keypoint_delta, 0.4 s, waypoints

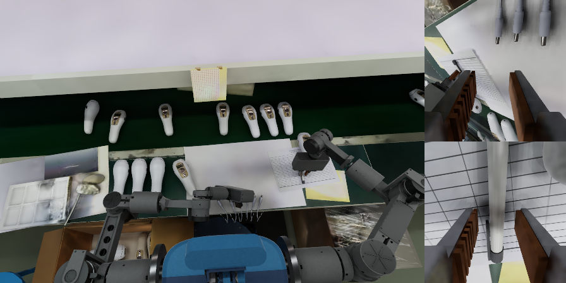R 413 1100 384, -1 98 -17, 100 1 0, 24. L 136 1016 266, 66 73 18, -74 58 33, 21. Camera 1124, -2 89 46, 100 2 0

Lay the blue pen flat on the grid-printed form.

R499474500505500500496500500 L500500500504497499497503502
